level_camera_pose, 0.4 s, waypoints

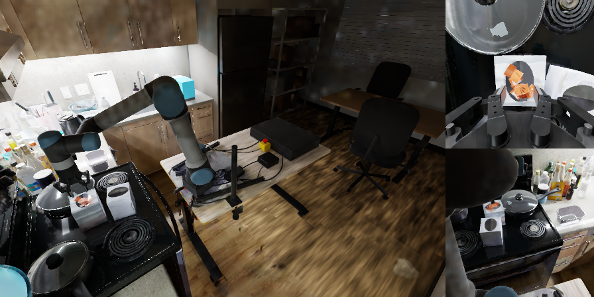R -661 694 670, 0 100 0, 80 0 59, 46. Camera 885, 0 56 83, 100 0 0
R335674418500600500580500559046

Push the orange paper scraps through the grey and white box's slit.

R332678421500600500580500560012
